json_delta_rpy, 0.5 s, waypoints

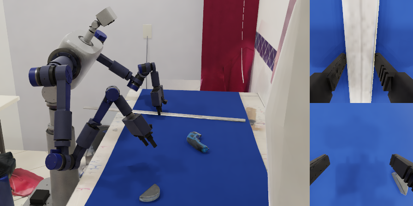R 444 -436 107, 56 -2 -83, 49 -80 35, 82. L 434 178 17, 14 -2 -99, -11 -99 0, 38. Camera 609 -1840 814, -10 93 -34, 99 10 0

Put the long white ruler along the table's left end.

{"right": {"position": {"x": -1.2, "y": -1.5, "z": -1.9}}, "left": {"position": {"x": 13.7, "y": 9.1, "z": 25.0}, "rotation": {"roll": -0.1, "pitch": 0.0, "yaw": -0.1}, "grip": 0.00}}
